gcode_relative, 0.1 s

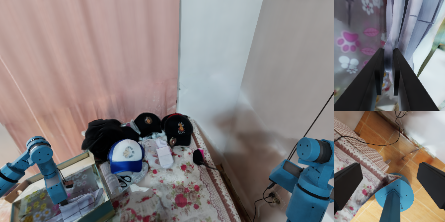R 388 -421 218, 26 0 -97, -66 -73 -17, 72. L 413 449 115, -15 -4 -99, -74 -65 14, 9. Base. Camera 55 -1 804, 84 1 -54, 0 -100 -1

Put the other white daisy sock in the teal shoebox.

T2 G91 G1 X3.1 Y3.5 Z-1.4 A0.3 B-0.1 C0.1 S42.0
